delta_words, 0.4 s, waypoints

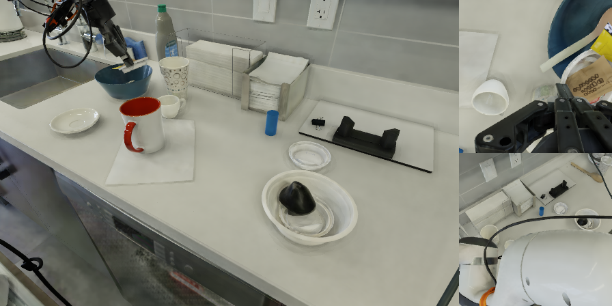R -284 269 735, 29 95 10, -21 -4 98, 2. Camera 396, 0 63 78, 100 0 0

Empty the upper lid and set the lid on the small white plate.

R left 7 down 2 tipnear 6 ccw 1 tipright 12 close 2
